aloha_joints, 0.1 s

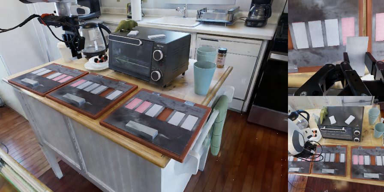R joints -32 11 46 -130 -10 136 26, 508 131 146, -2 1 -100, 9 100 1, 34. Camera 1 -567 410, 71 47 -52, 54 -84 -3
[-0.554, 0.192, 0.805, -2.267, -0.175, 2.369, 0.456, 0.38]

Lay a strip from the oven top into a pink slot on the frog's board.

[-0.465, 0.253, 0.800, -2.268, -0.277, 2.423, 0.561, 0.00]
